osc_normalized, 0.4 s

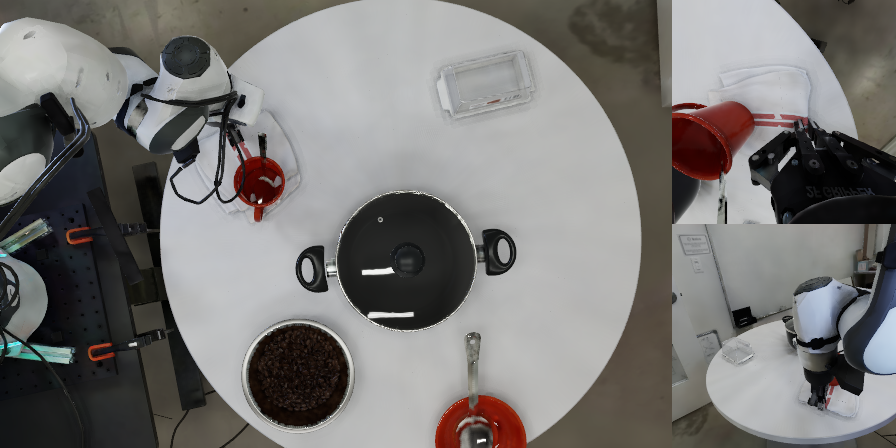R 425 239 23, 2 -10 -99, -25 96 -11, 9. Camera 547 -76 1386, 2 7 -100, 98 -22 1

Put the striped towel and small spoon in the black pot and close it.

[0.000, -0.002, 0.001, 0.000, 0.000, 0.000, 1.00]
